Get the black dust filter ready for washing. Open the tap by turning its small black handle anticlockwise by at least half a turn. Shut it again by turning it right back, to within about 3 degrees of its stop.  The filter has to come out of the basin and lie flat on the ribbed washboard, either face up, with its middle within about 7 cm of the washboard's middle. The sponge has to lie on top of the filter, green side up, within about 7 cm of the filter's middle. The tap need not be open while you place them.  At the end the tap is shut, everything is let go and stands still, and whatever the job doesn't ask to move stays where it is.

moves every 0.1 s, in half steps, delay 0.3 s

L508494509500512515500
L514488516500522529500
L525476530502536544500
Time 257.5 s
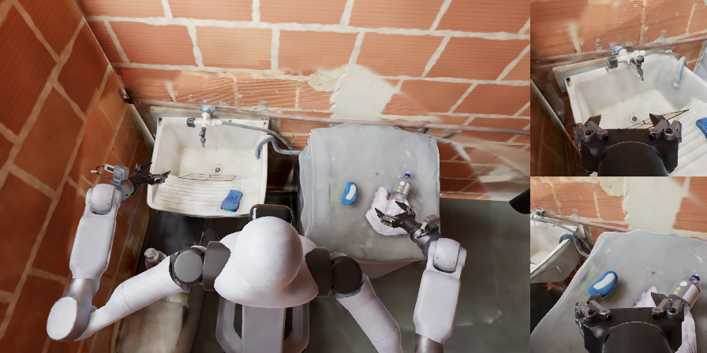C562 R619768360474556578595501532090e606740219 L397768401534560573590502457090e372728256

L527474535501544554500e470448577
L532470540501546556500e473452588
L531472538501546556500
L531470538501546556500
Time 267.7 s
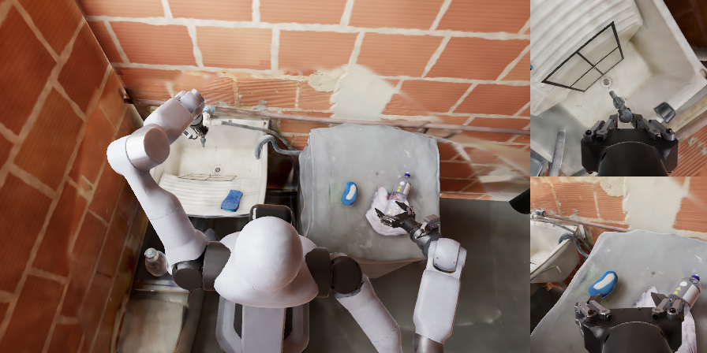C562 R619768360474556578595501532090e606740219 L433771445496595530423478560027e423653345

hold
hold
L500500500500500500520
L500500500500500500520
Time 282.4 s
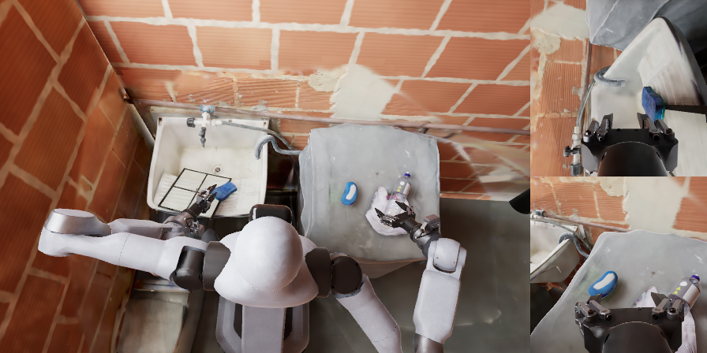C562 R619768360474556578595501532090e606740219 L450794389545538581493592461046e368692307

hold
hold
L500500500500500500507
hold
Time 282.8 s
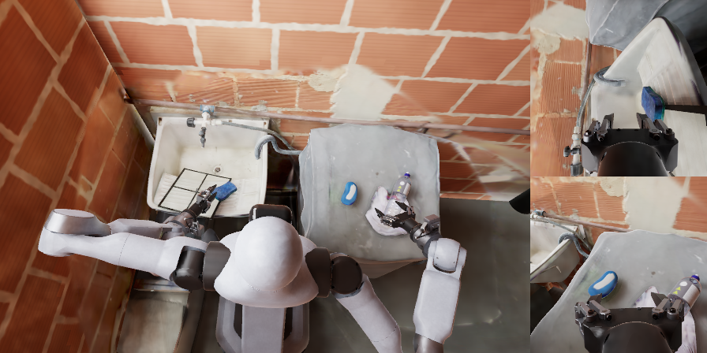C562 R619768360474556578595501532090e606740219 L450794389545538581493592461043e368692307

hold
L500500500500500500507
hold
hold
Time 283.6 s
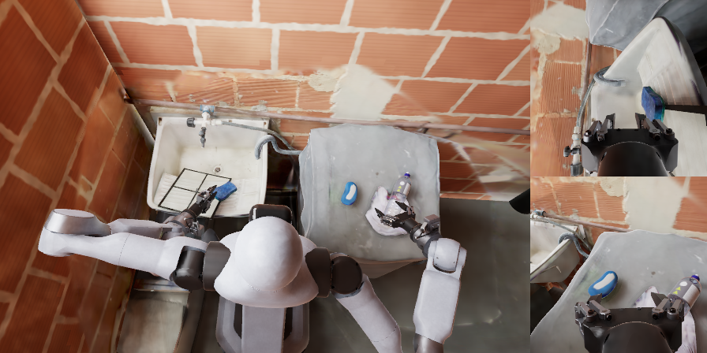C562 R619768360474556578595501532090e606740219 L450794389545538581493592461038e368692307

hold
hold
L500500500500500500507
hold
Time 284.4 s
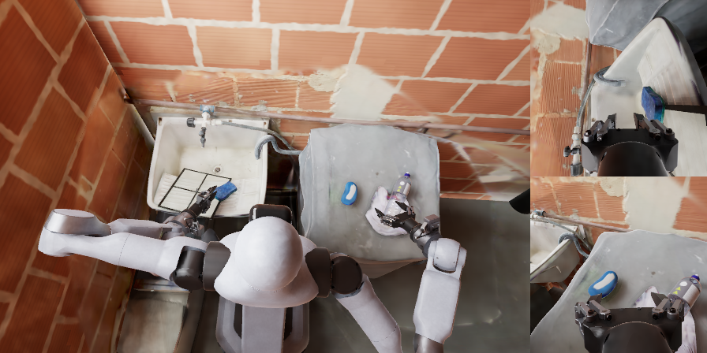C562 R619768360474556578595501532090e606740219 L450794389545538581493592461032e368692307

L500500500500500500507
hold
hold
L500500500500500500507
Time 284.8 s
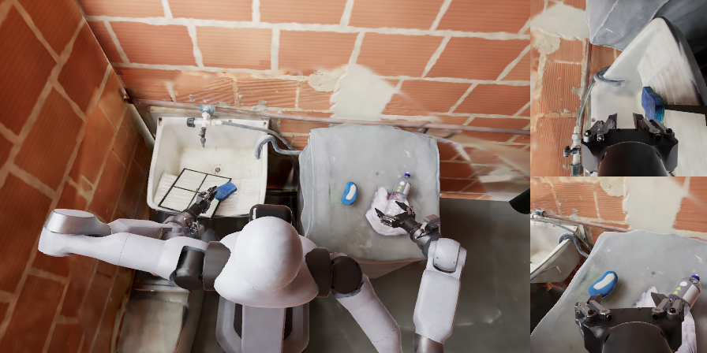C562 R619768360474556578595501532090e606740219 L450794389545538581493592461030e368692307

hold
hold
L500500500500500500507
hold
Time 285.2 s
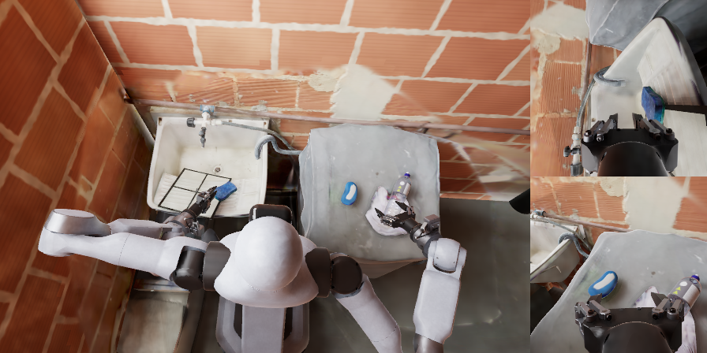C562 R619768360474556578595501532090e606740219 L450794389545538581493592461027e368692307

hold
L500500500500500500507
hold
hold
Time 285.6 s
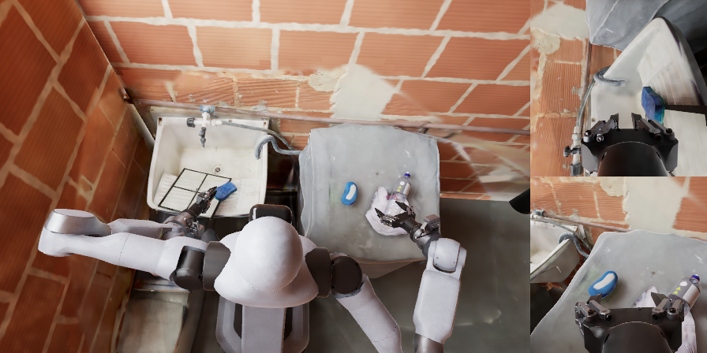C562 R619768360474556578595501532090e606740219 L450794389545538581493592461024e368692307

L500500500500500500507
hold
hold
L500500500500500500507
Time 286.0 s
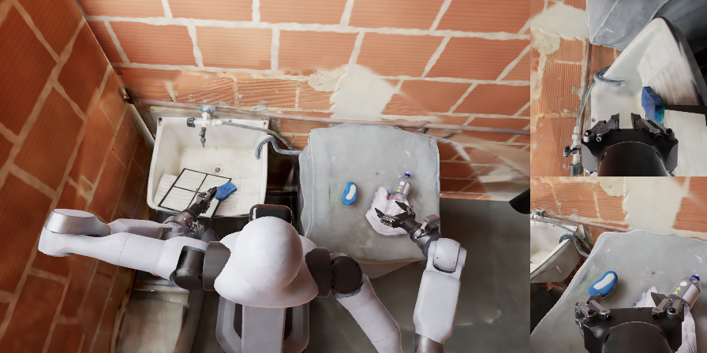C562 R619768360474556578595501532090e606740219 L450794389545538581493592461022e368692307

hold
hold
L500500500500500500507
hold
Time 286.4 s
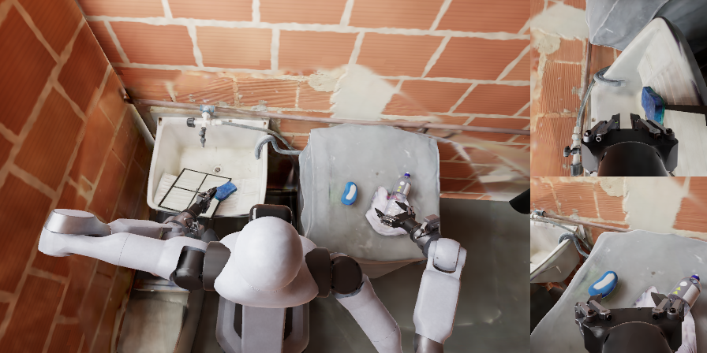C562 R619768360474556578595501532090e606740219 L450794389545538581493592461019e368692307

hold
L500500500500500500507
hold
hold
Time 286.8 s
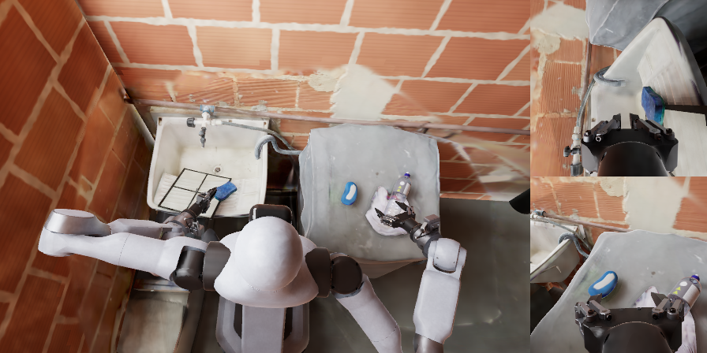C562 R619768360474556578595501532090e606740219 L450794389545538581493592461016e368692307

L500500500500500500507
hold
hold
L500500500500500500507
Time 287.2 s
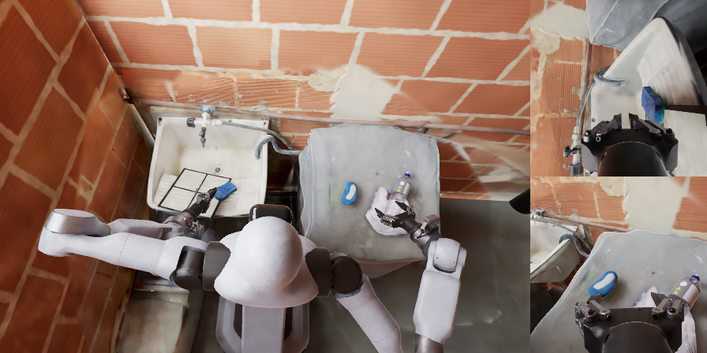C562 R619768360474556578595501532090e606740219 L450794389545538581493592461014e368692307

hold
hold
L500500500500500500507
hold
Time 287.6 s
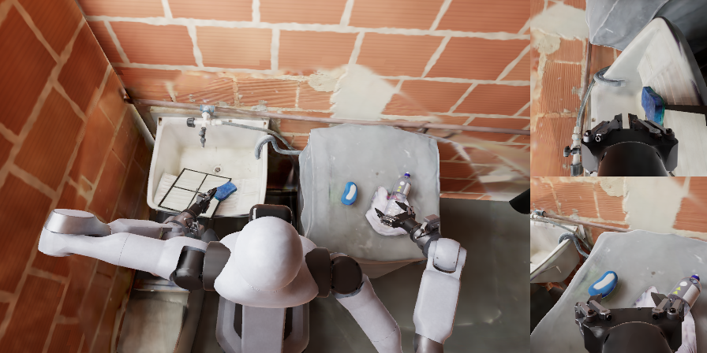C562 R619768360474556578595501532090e606740219 L450794389545538581493592461011e368692307

hold
L500500500500500500507
hold
hold
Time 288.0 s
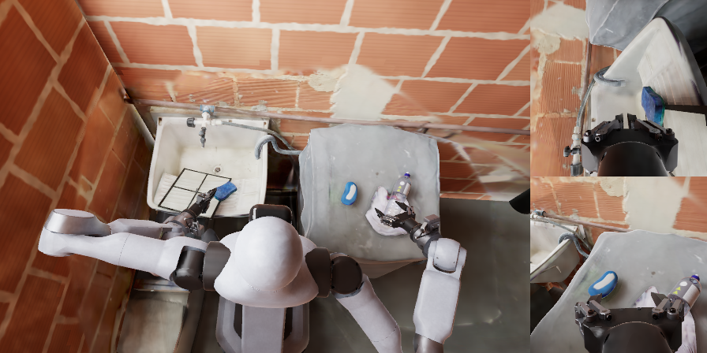C562 R619768360474556578595501532090e606740219 L450794389545538581493592461008e368692307

L500500500500500500507
hold
hold
L500500500500500500507
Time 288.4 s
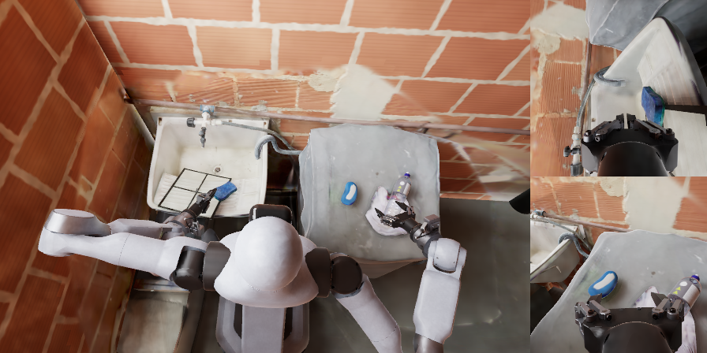C562 R619768360474556578595501532090e606740219 L450794389545538581493592461006e368692307

hold
hold
L500500500500500500507
hold
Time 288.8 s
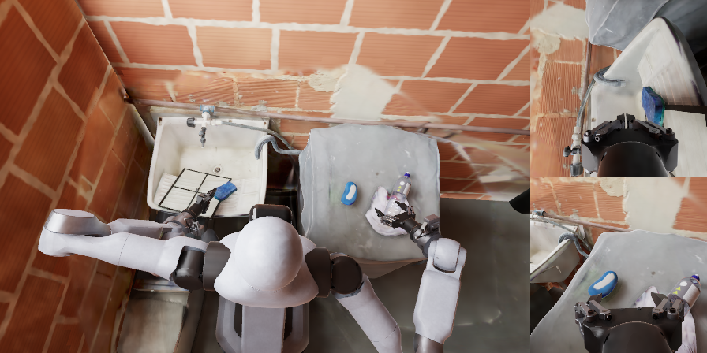C562 R619768360474556578595501532090e606740219 L450794389545538581493592461003e368692307

hold
L500500500500500500507
hold
L498504501487496486514
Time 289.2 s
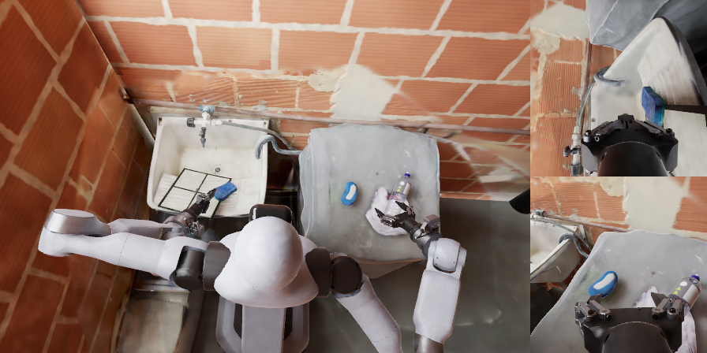C562 R619768360474556578595501532090e606740219 L450794389545538581493592461000e368692307

L498508501475492470510
L493510504467488457523
L491512504459486449516
L488512505455486446528
L488512507455486446519
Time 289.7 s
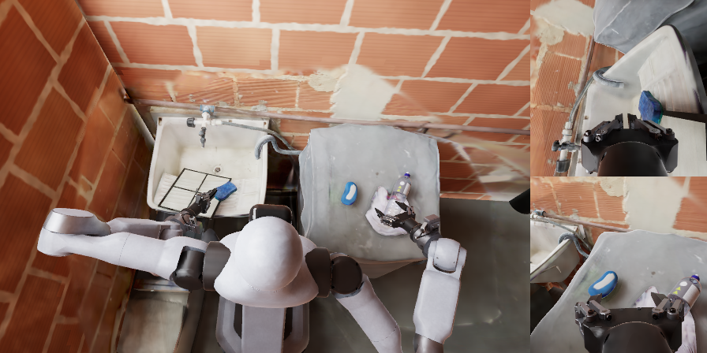C562 R619768360474556578595501532090e606740219 L450795388547540579504588453009e369691307

L487512509456484444529
L489512509458484444520
L490514507458486444529
L488516505456486444520
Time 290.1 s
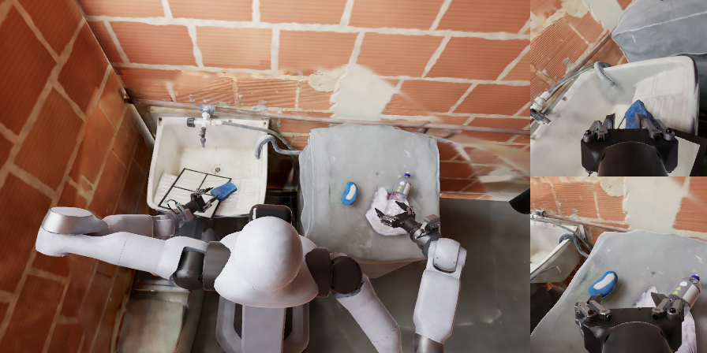C562 R619768360474556578595501532090e606740219 L449798388557544569545553428041e369688306

L488516507457486448528
L488520505460486451519
L491520502477492471512
L492524498493496490500
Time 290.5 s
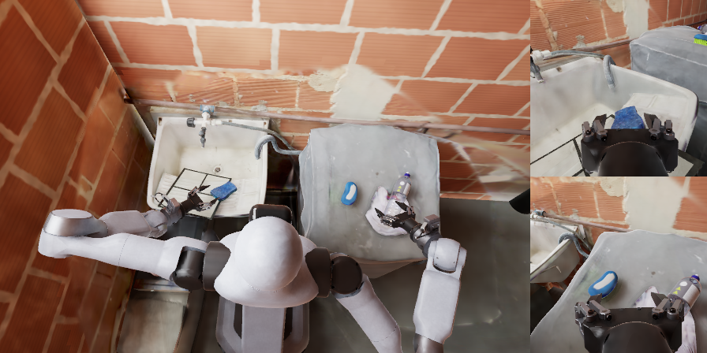C562 R619768360474556578595501532090e606740219 L448801389567540562565510424071e368692306

L496512499
L498504499
Le498504491
Le498506491
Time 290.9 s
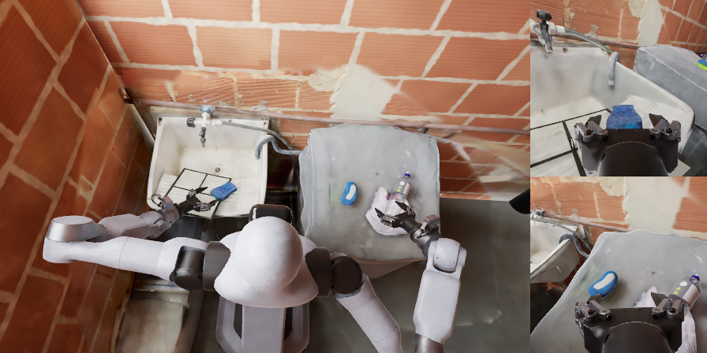C562 R619768360474556578595501532090e606740219 L447805389572535560568481429088e366700304

hold
hold
hold
L510512507496500505500
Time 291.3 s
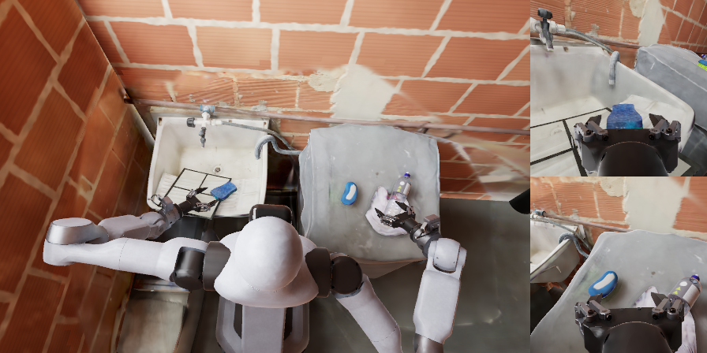C562 R619768360474556578595501532090e606740219 L447805389572536560568481430088e366701303

L519524514491500510500
L533528522488500511500
L538530527488502511500
L536524527494502507500
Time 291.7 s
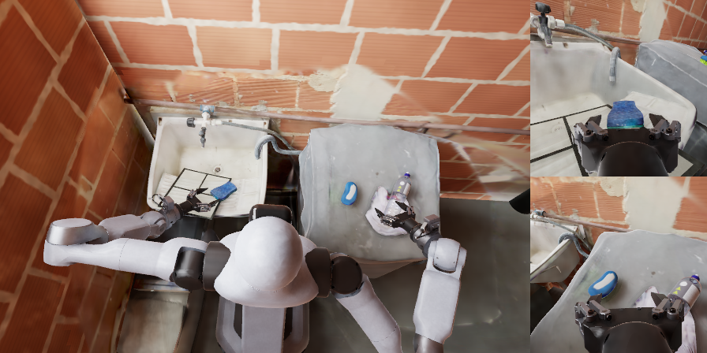C562 R619768360474556578595501532090e606740219 L447808389570540559569481430089e365703302

L530518527499500504500
L517514520
L513508514
L506504508500500500462
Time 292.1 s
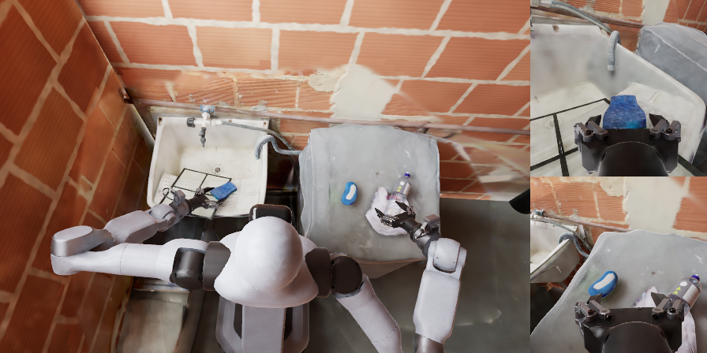C562 R619768360474556578595501532090e606740219 L454815393568549555569481431089e364714299

L503500505500500500462
L501498504500500500471
L501498502500500500490
L502498501500500500494
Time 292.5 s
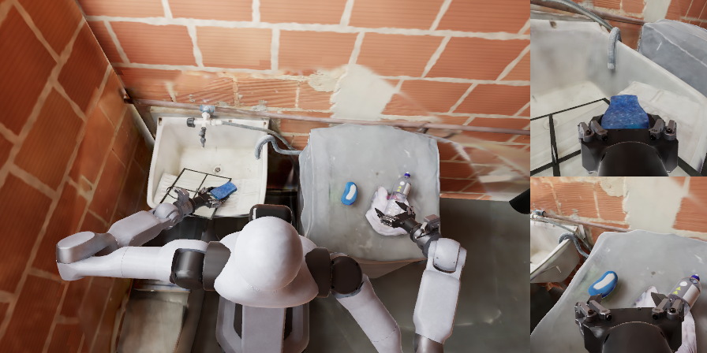C562 R619768360474556578595501532090e606740219 L456816395568549555570481431070e364721297

L502498501500500500495
L500500500500500500495
L500500500500500500506
hold
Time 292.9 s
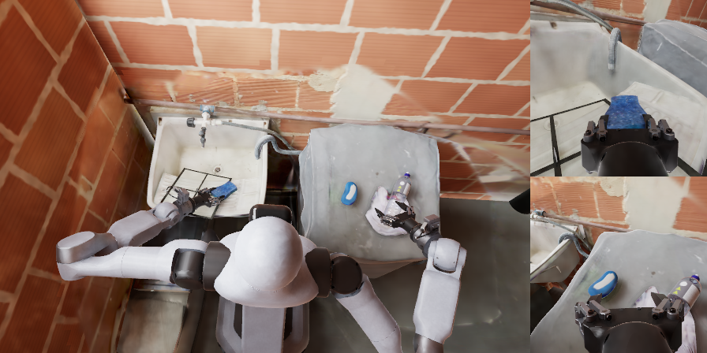C562 R619768360474556578595501532090e606740219 L456816395568549555570481431056e364721297

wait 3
L501476504506500493500
L501454511512500489500
L494450507527510506500
L489454503541518522500
L482462497550522535500
L479470494554524543500
L479476492557526549500
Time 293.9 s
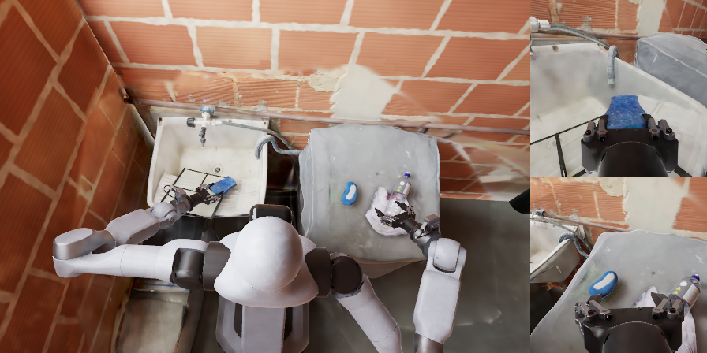C562 R619768360474556578595501532090e606740219 L455807398570541559567493426056e364715299

L479478494558526552500
L479478492557526554500
L477482491557526556500e513448518
L477484493554526557500
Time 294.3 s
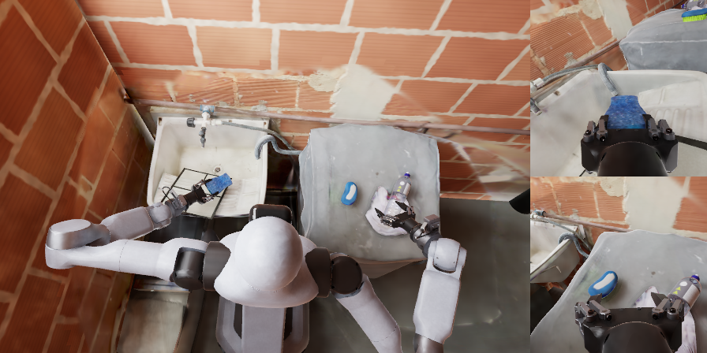C562 R619768360474556578595501532090e606740219 L451801397568538563546545423056e365703302

L477492491552526559500
L477494491549526560500
L477496491549526562500
L479500494546526565500
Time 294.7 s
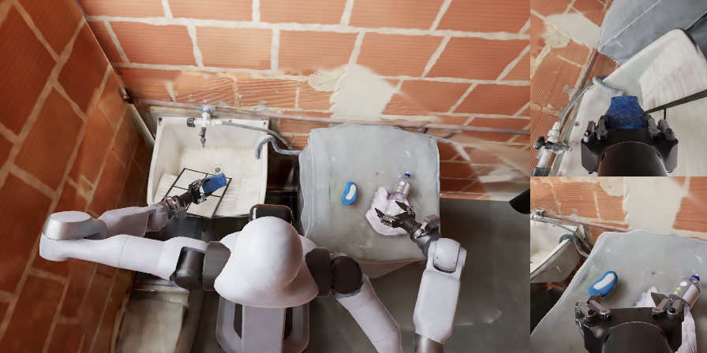C562 R619768360474556578595501532090e606740219 L446797397564538566505584446056e368693305

L479506492543524566500
L480510490542522570500e525458536
L479516488540520570500e525464543
L484518485538522571500
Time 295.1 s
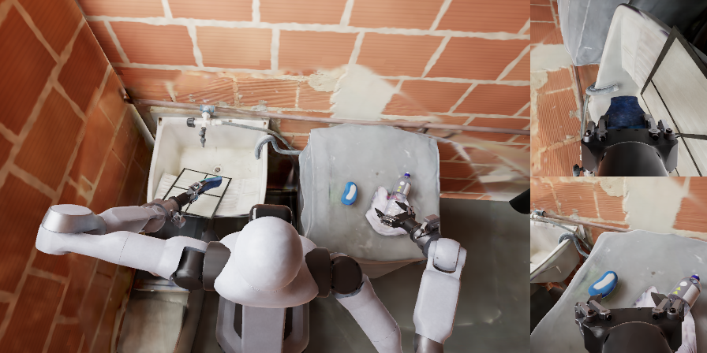C562 R619768360474556578595501532090e606740219 L441796396558543569456588482056e371686308

L483520487538520571500
L485518487537520569500e480530476
L482518489536516564500
L483522493529512550500
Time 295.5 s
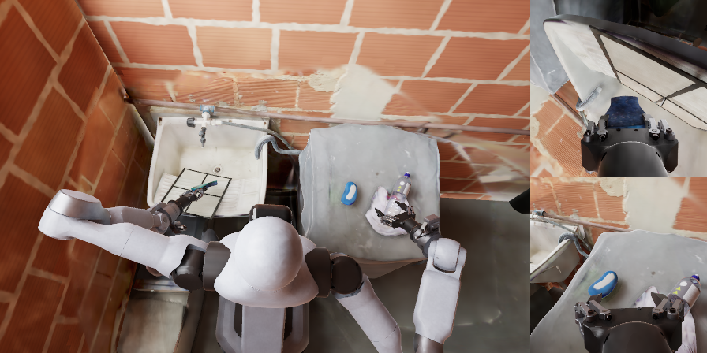C562 R619768360474556578595501532090e606740219 L436799395546547575420559511056e375680315

L488528490523508538500e471562469
L492534483510502517500e474556466
L490530483
L492520485
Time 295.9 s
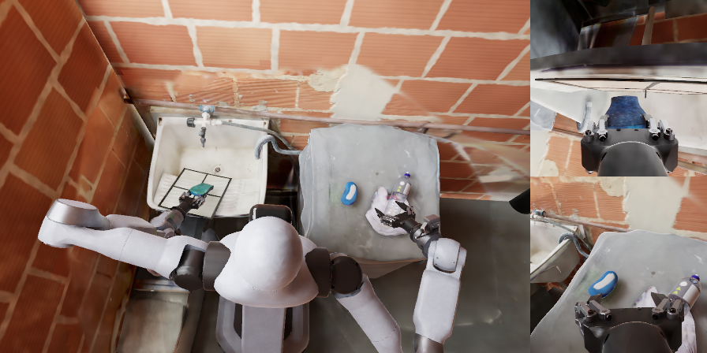C562 R619768360474556578595501532090e606740219 L432803392534546582406510533056e371687311

L492518485
L493514490e494512484
L494512492e494510484
L495510495
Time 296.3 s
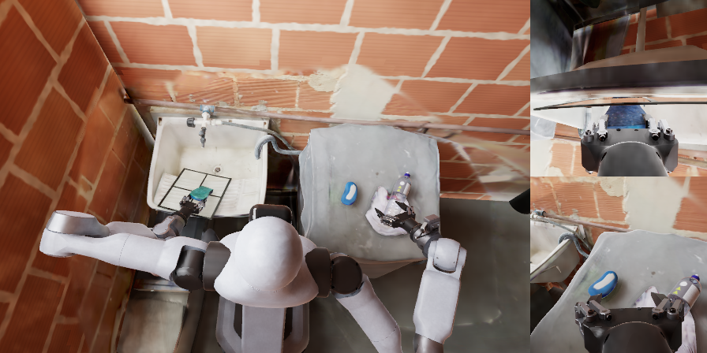C562 R619768360474556578595501532090e606740219 L432807390532545583406505534056e368695307

L495510495
L495510495
L495510495
L497508495
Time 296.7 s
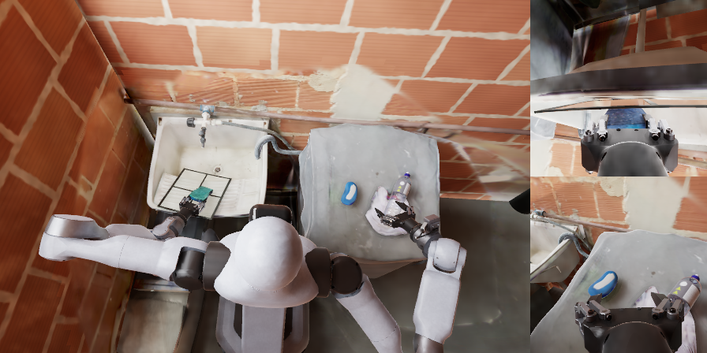C562 R619768360474556578595501532090e606740219 L432808389532544584406506533056e367696305

L497508495
L497506497
L497506497
L499504498
L499504498498500499525
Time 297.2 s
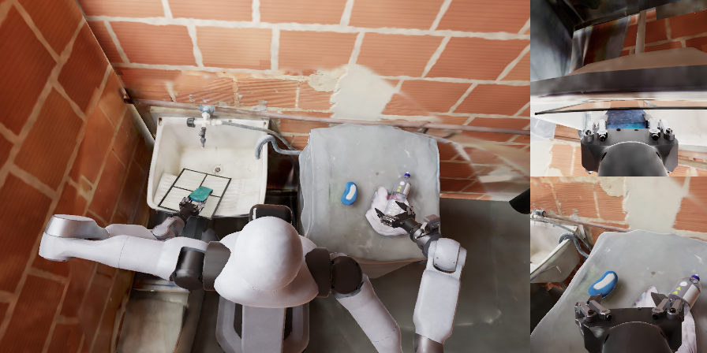C562 R619768360474556578595501532090e606740219 L431808389532545583406505533056e367696305

L499504498500500500525
L500498500502500501518
L501494502501500498505
L503496503
L501496502
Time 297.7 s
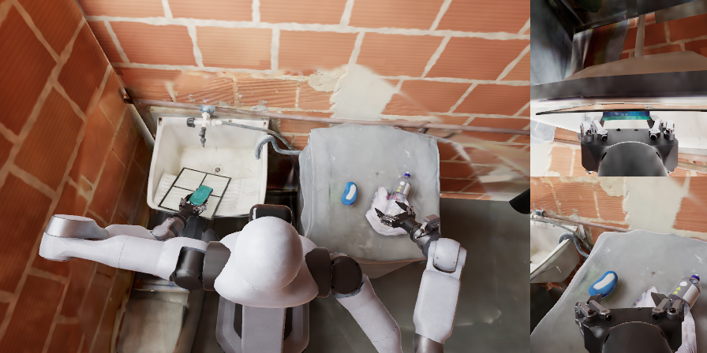C562 R619768360474556578595501532090e606740219 L431810388532546583406505533077e367696305

L501496502
L500482500
L498468499
L497448495498504501510
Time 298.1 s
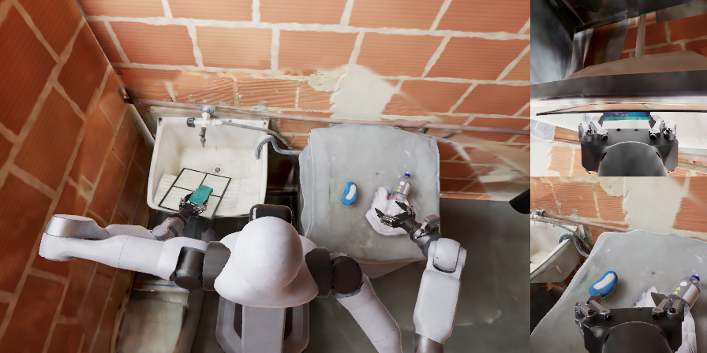C562 R619768360474556578595501532090e606740219 L431809388532546583406506533079e367695305

L495434488496506501510e534404489
L491418481489510503507e560368473
L485410473482514503500
L487424480486514504500
